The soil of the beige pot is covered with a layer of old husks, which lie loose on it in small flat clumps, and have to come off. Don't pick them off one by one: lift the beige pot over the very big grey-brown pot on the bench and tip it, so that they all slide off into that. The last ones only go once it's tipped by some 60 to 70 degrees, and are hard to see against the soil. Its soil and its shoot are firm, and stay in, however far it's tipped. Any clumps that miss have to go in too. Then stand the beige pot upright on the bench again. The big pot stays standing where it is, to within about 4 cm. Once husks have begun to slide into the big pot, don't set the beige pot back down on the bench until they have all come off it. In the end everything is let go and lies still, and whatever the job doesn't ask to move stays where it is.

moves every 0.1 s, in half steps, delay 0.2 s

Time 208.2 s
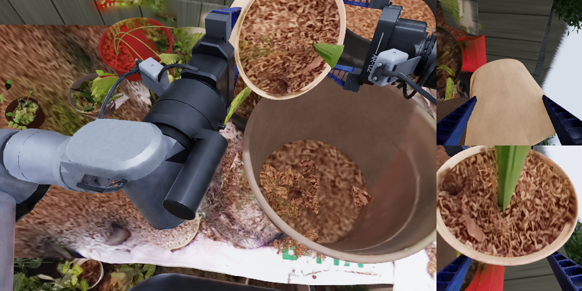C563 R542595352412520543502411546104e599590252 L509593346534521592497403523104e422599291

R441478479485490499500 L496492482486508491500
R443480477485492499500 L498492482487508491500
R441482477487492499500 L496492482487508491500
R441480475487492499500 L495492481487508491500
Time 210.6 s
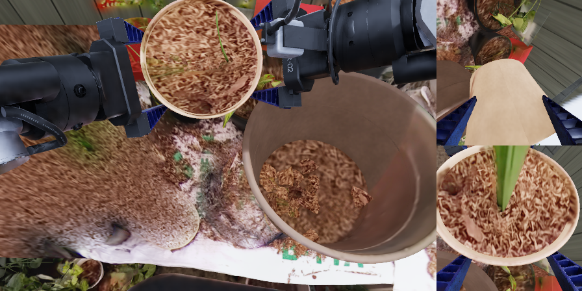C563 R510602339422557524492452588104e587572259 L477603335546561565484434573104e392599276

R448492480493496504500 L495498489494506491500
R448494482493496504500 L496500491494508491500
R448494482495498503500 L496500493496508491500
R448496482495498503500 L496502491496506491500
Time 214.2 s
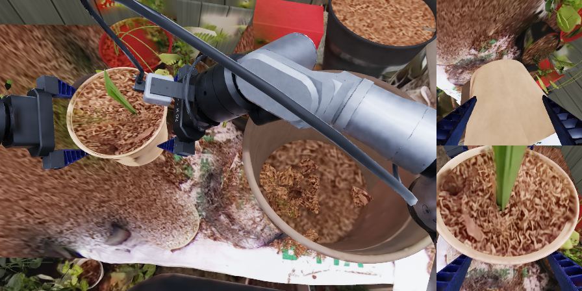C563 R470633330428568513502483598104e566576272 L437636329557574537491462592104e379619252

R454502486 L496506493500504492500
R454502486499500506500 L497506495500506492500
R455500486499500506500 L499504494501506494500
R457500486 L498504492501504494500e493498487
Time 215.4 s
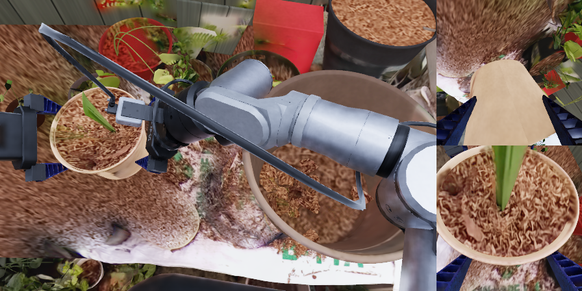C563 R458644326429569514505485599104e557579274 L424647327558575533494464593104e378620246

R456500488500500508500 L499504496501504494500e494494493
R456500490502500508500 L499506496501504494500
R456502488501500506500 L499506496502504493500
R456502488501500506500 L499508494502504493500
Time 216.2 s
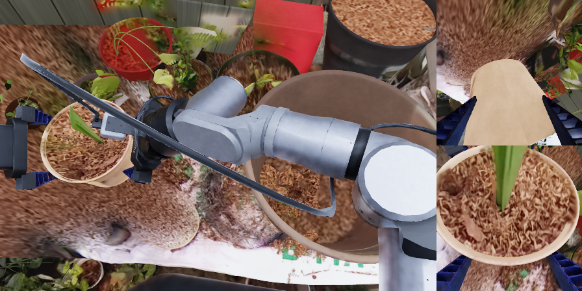C563 R449652324429569515506485599104e550582276 L415655325559575531495465594104e377621242

R456502488499500506500 L499508496502504493500
R456500490502500508500 L500508498502504493500e497496497
R456500490502500508500 L499508496501504494500e497494497
R456500490500500508500 L499508496501504494500
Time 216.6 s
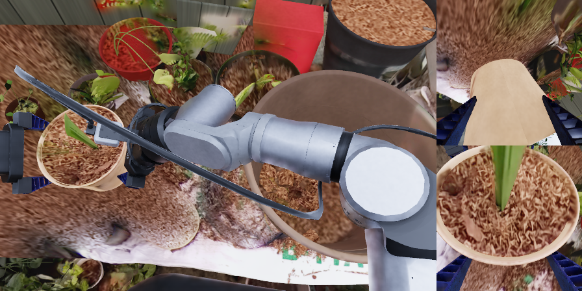C563 R445656323430569515507486599104e546584276 L412659324559574531496465593104e377622242

R458502489502500508500 L501510496501504494500
R460504489502500508500 L503510495502504493500
R460502489501500506500 L503510495501504494500
R459502491499500506500 L503510497501504494500
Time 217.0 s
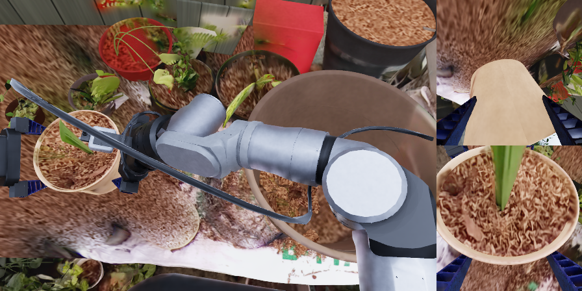C563 R441661322429569516508486599104e543586276 L408664323559575530497465594104e377622241

R461502491502498508500 L504510499502504493500
R461504491502500508500 L505512497502504493500
R461504491502500508500 L505512497502504493500
R463504490500500508500 L506512499502504493500
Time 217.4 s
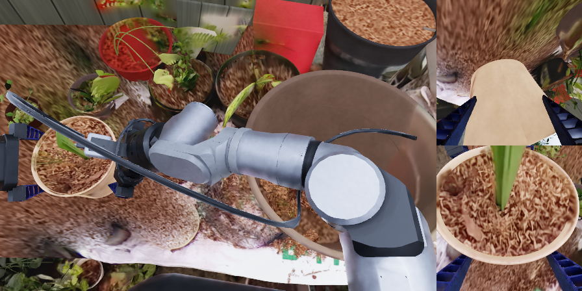C563 R438665321430569516509486599104e539589276 L404668322560574530497465594104e377623241

R463504490500500508500 L508514498501504494500
R465504492502500508500 L508512500501504496500
R465502492502500508500 L510510500503504495500
R470496493502498508500 L515504501502502493500
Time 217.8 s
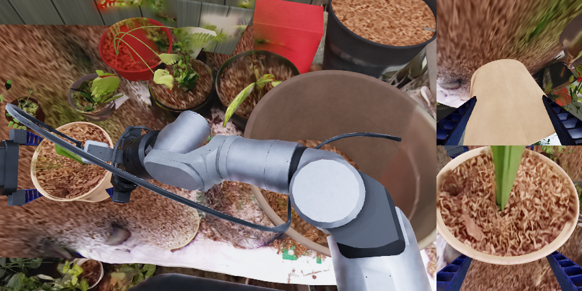C563 R435670320430569516509486599104e536591276 L402673322560574529497465594104e378624241

R472496494500500508500e491518498 L515502501502502493500
R472496494500500508500 L513504501502502493500e499498502
R472496494499500506500 L513506501501502494500e499498502
R472494494499500506500 L513504501
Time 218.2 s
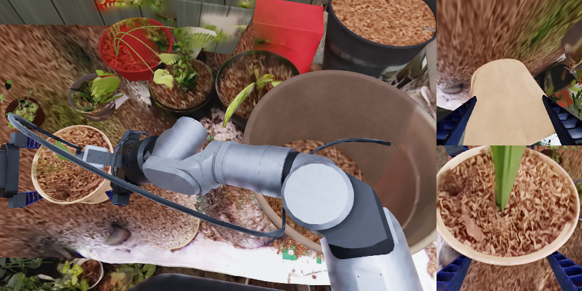C563 R434674320430569517509485598104e534594275 L400677321560574530497465593104e378625241

R474492496500500508500 L513502503503504495500
R477492497500500508500 L514500505503504495500
R477490497501500506500 L514500505
R477490497501500506500 L513498503
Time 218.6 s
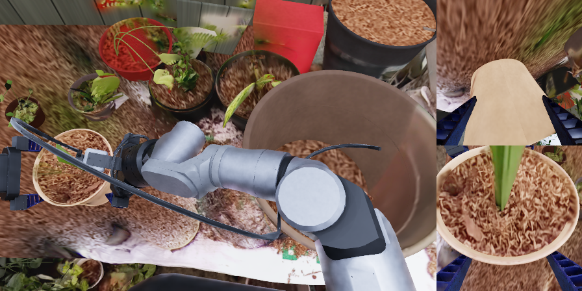C563 R433677319430569516509486599104e533597275 L399680321560574529498465594104e378625241

R479490497501500506500 L515498503
R481492498502500508500 L515500503
R481492498501500506500 L515500503
R481492498501500506500 L513500503
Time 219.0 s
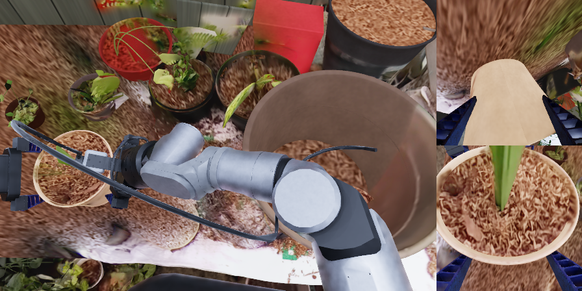C563 R433678319430569517509486599104e532598275 L399681321560574529498465594104e379625242

R481492498501500506500e498512499 L515500503
R485494497 L515502501
R485494495 L514504499500502498500
R486496495 L512504497
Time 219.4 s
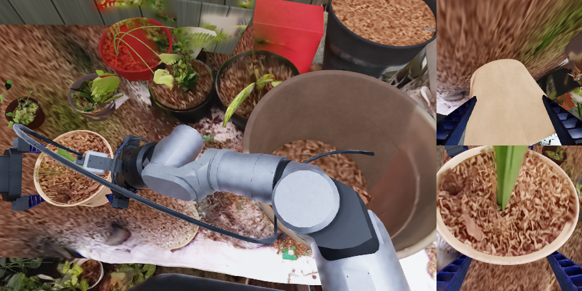C563 R432679320430569518509484598104e532599275 L399682321560574530497464593104e379625242

R490498492499500502500 L509506496
R492498492 L507508494
R492498494 L507506494498500499500
R493496496 L507502496
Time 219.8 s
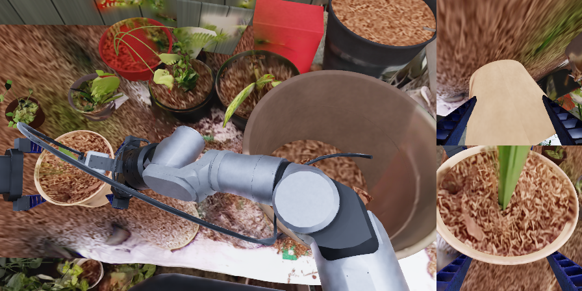C563 R432680319429568518510485598104e532600275 L399683321560574530498464593104e379626242

R493496496 L505500497
R491496496 L506500499
R491494496 L506500499
R491494496 L506500499
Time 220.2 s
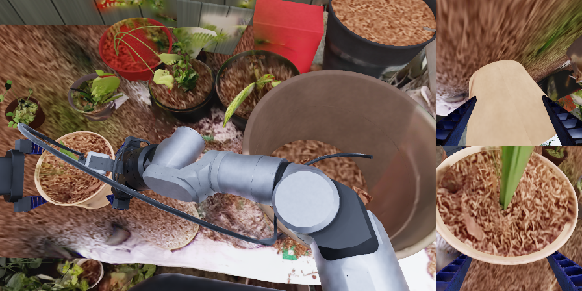C563 R432680319429569517510485598104e533600275 L399684321560574530497465594104e379626242

R491494496 L506500499
R491494496 L506500499
R491494496 L506500499
R500496498 L498500499
R506496501500500500500 L491500498500500500500
R515492501 L482496500
R523488501 L474490502
R531478499 L468478504
R534468496 L462468503
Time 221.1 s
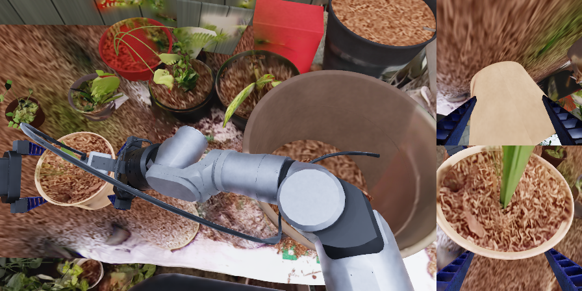C563 R434679319429568517510485598104e535598275 L397683320560574529498465594104e379625243

R538448495 L459448502
R537432491 L459434500
R523444492 L471444501
R509462494e518482500 L486464501
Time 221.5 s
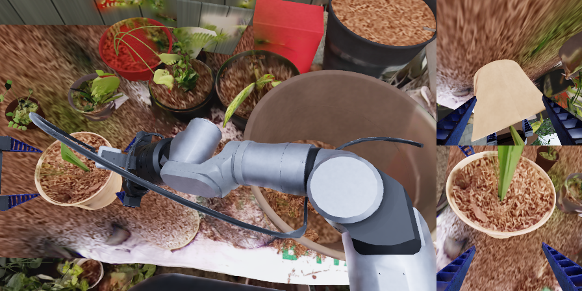C563 R442671319429568518510485598104e542591276 L390675320560574529498466594104e377620245

R503482495e510498500 L496484499
R500492500 L496494501e495488495
Le495490495
L494504499
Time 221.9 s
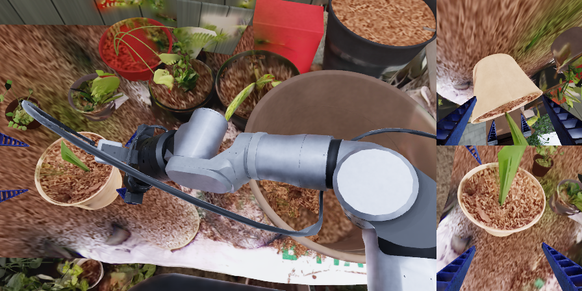C563 R444664318429568518510485598104e547586276 L387669320561574529497465594104e376616245

L496502499
hold
hold
hold
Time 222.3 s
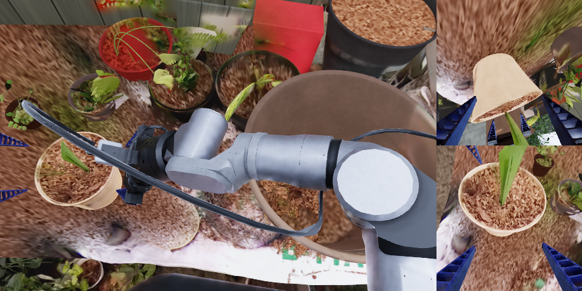C563 R444664318429568517510485598104e547586276 L387669320560574529497465594104e375615245

hold
hold
hold
hold
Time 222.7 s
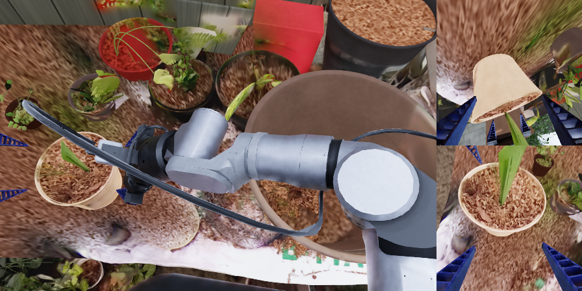C563 R444664318429568517510485598104e547586276 L387669320560574530497465594104e375615245

hold
hold
hold
hold
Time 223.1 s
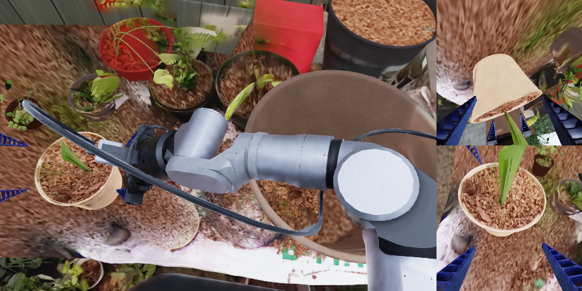C563 R444664318429568517510485598104e547586276 L387669320560574530497465594104e375615245

hold
hold
hold
hold
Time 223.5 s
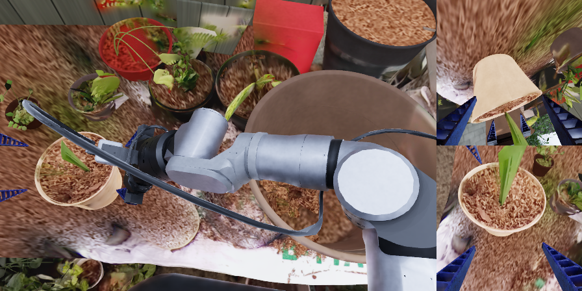C563 R444664318429568517510485598104e547586276 L387669320560574530497465594104e375615245

done
